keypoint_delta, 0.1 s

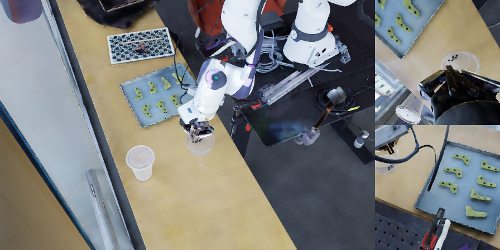R 20 1180 783, -18 98 3, 94 18 -28, 5. Camera 1241, 0 82 58, 100 0 0

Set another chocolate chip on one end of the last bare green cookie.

R485463598517503499509499505
